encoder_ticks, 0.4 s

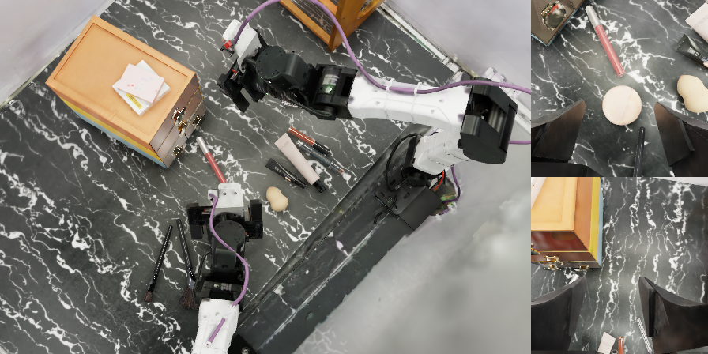R joints 28 80 59 -7 13 7, 389 -140 203, 87 19 -46, 22 -98 1, 68. L joints -52 79 26 19 -9 -6, 233 45 55, 63 -55 -54, -67 -75 -1, 89. Camera 46 119 1264, 14 -15 -98, -71 -70 0
2365,2963,2724,1963,2194,2130,68,1455,2944,2349,2263,1945,1983,89

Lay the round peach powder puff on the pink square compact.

2363,2973,2708,1973,2181,2126,68,1455,2944,2349,2263,1945,1983,90
